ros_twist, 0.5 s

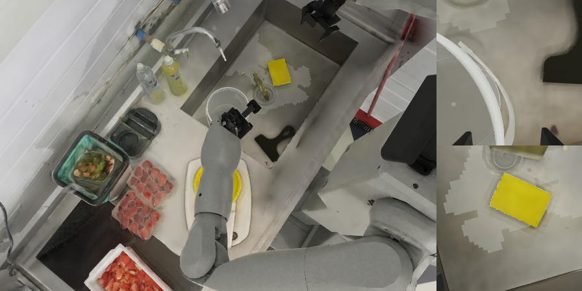R 438 -426 293, 11 40 -91, 96 -27 -1, 89. L 460 -29 171, -11 -41 -90, -97 25 0, 43. Camera 319 330 1499, 12 -18 -98, -82 -58 0

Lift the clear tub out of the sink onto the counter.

right_twist: {linear: {x: 0.000, y: 0.000, z: 0.000}, angular: {x: 0.00, y: 0.00, z: 0.00}}
right_gripper: {position: 0.089}
left_twist: {linear: {x: -0.002, y: -0.001, z: -0.001}, angular: {x: 0.00, y: 0.00, z: 0.00}}
left_gripper: {position: 0.000}
